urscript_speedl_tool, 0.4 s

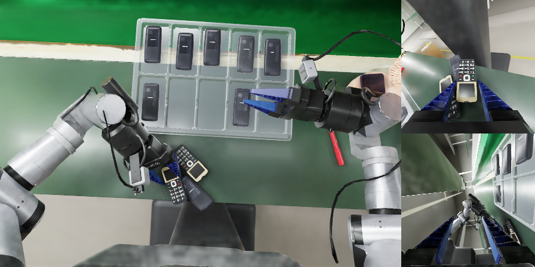R 112 658 119, -97 -3 25, -6 99 -14, 69. L -85 825 -82, 50 56 -66, -87 35 -35, 56. Camera 854, 0 100 5, 100 0 0

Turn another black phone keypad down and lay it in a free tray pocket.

speedl(in_tool([0.000, 0.000, 0.000, 0.00, 0.00, 0.00]), a=5) # right
rq_move(81) # right
speedl(in_tool([-0.011, 0.000, 0.010, 0.00, 0.01, -0.01]), a=5) # left
rq_move(180) # left
